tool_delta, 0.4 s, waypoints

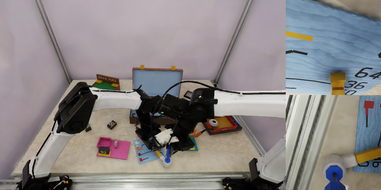R 112 505 272, -25 96 -11, -36 1 93, 21. L 50 595 346, 27 88 -38, 82 -1 57, 38. Camera 638, 1 65 76, 100 -1 0

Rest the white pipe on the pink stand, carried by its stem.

R488499512502493502479 L504500527502499498501
